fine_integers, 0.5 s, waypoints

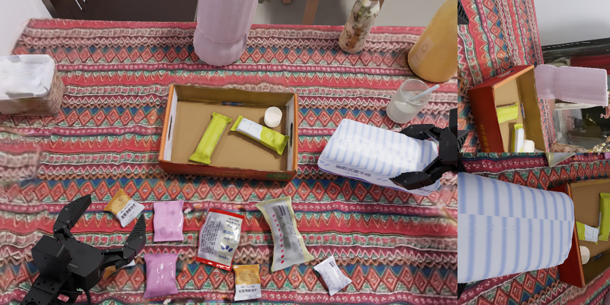R 501 -369 82, 18 61 -77, 96 -29 -1, 89. L 386 211 130, 88 -30 -36, -34 -94 -4, 108. Camera 151 5 877, 42 -1 -91, 0 -100 1
50124,-36900,8223,-21070,-15597,-7554,8882,38585,21104,13006,24193,-4617,16813,10780

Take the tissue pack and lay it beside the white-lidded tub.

50240,-23524,13325,-19842,-16741,-7280,4917,43703,15990,16279,22624,-11114,13020,10780
